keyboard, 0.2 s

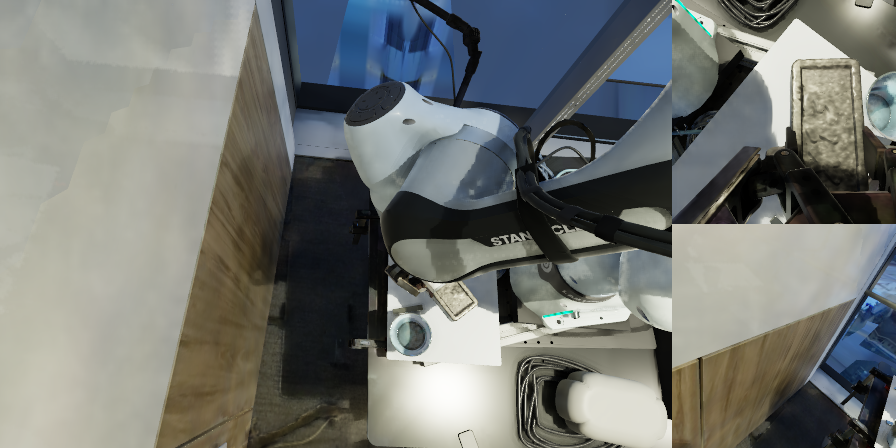R 167 655 113, 37 85 -37, -81 10 -57, 47. Camera 838, 0 95 30, 100 0 0

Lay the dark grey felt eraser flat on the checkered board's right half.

> d7 f10 w23 i1 e8 x40
